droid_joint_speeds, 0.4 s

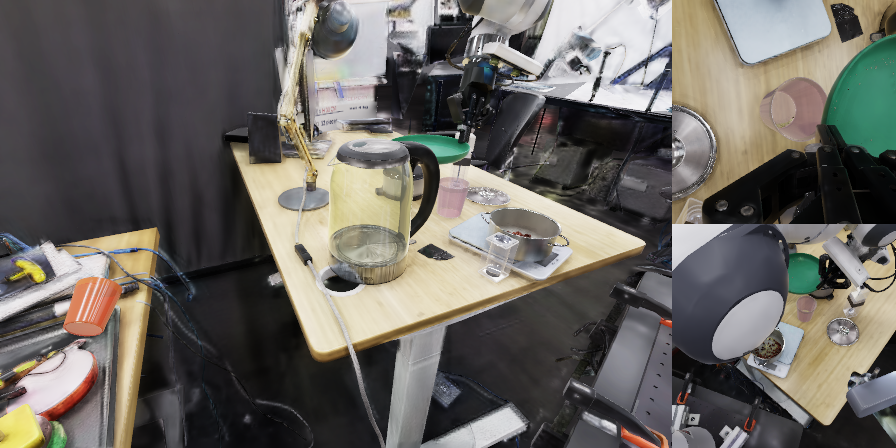R joints -27 36 -1 -86 21 100 -11, 582 -207 183, -15 44 -88, 44 83 34, 3. Camera 216 525 388, 65 -58 -49, -67 -74 -1

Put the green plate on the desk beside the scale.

[-0.25, 0.01, -0.07, -0.05, -0.36, -0.15, -0.82, 1.00]
